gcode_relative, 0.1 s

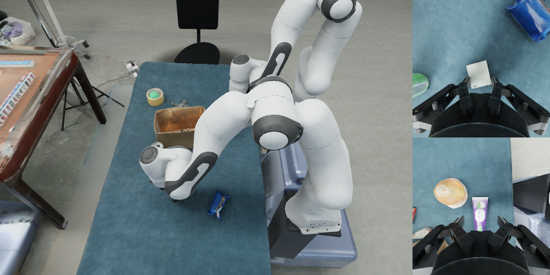R 304 -221 67, -3 0 -100, -99 12 3, 85. L 543 236 23, -16 -8 -98, -50 87 1, 52. Camera 344 744 1101, 7 -60 -79, -99 -12 0

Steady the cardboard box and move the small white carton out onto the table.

T1 G91 G1 X0.0 Y-0.2 Z0.4
T2 G91 G1 X0.4 Y0.0 Z0.2 A0.0 B0.0 C0.0 S12.4
